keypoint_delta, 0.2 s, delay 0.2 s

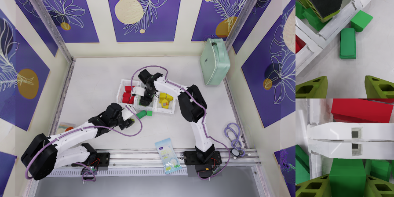R -34 897 502, -33 94 -1, 14 5 99, 31. L -109 867 381, 52 71 47, 57 12 -81, 40. Camera 946, -1 86 50, 100 1 0

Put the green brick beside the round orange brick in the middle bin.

R502491500501503497506499523 L505502503512487504505487510
